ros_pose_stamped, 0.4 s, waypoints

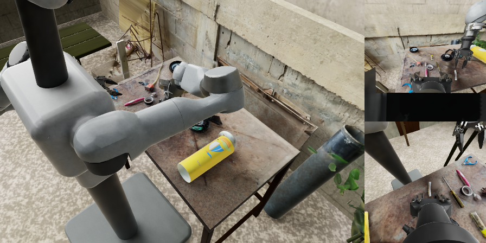R 342 96 51, -39 25 -89, 52 86 2, 41. L 295 328 134, 78 -23 -58, -28 -96 0, 89. Camera -75 -571 926, 44 50 -75, 75 -66 0
right_pose: {position: {x: 0.3423, y: 0.0957, z: 0.0513}, orientation: {x: -0.259, y: -0.937, z: -0.070, w: 0.226}}
right_gripper: {position: 0.0410}
left_pose: {position: {x: 0.2948, y: 0.3280, z: 0.1341}, orientation: {x: 0.880, y: -0.125, z: 0.453, w: 0.066}}
left_gripper: {position: 0.0894}

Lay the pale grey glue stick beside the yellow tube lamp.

right_pose: {position: {x: 0.3365, y: 0.1120, z: 0.0413}, orientation: {x: -0.267, y: -0.928, z: -0.071, w: 0.250}}
right_gripper: {position: 0.0399}
